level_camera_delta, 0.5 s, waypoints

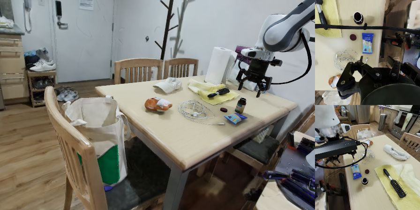R 483 264 841, 1 100 2, 64 1 -77, 87. Camera 433, 6 42 91, 99 -15 0

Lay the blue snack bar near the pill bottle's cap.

R498502495498501501501
